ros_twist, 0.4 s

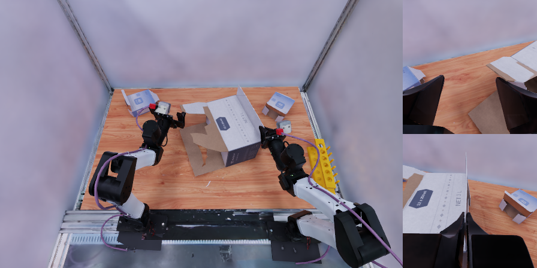R 355 -170 219, 94 34 8, 34 -94 0, 2. L 449 203 200, 96 -28 9, -28 -96 -1, 87. Camera -146 34 953, 53 5 -85, 6 -100 -2

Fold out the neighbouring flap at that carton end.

right_twist: {linear: {x: 0.000, y: 0.000, z: 0.000}, angular: {x: 0.00, y: 0.00, z: 0.00}}
right_gripper: {position: 0.000}
left_twist: {linear: {x: 0.065, y: -0.116, z: 0.122}, angular: {x: 0.04, y: 0.10, z: -0.23}}
left_gripper: {position: 0.087}
